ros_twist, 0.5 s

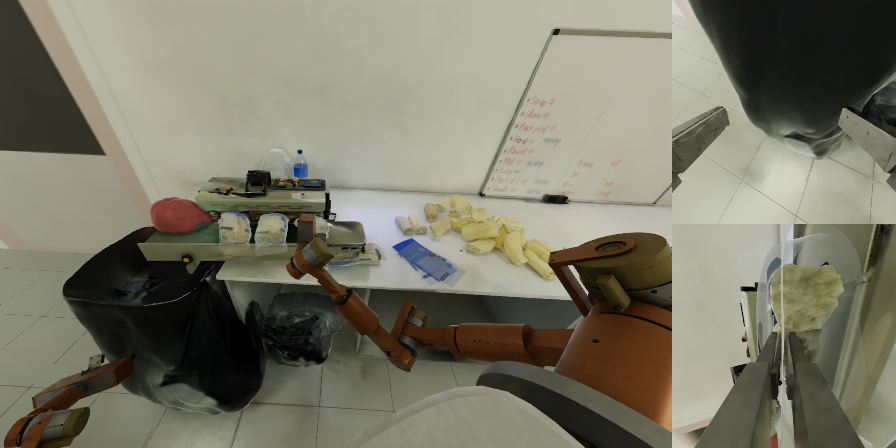R 707 -208 230, 86 -41 -31, -28 13 -95, 2. L 667 468 -84, 76 0 -65, 0 -100 0, 84. Base. Head -23 34. Camera 109 -23 691, 74 -35 -57, -40 -92 3

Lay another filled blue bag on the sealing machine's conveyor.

right_twist: {linear: {x: 0.012, y: -0.007, z: -0.041}, angular: {x: 0.12, y: 0.26, z: 0.00}}
right_gripper: {position: 0.000}
left_twist: {linear: {x: 0.000, y: 0.000, z: 0.000}, angular: {x: 0.00, y: 0.00, z: 0.00}}
left_gripper: {position: 0.084}
cmd_vel: {linear: {x: 0.000, y: 0.000}, angular: {z: 0.000}}
head: {pan: 0.00, tilt: 0.00}
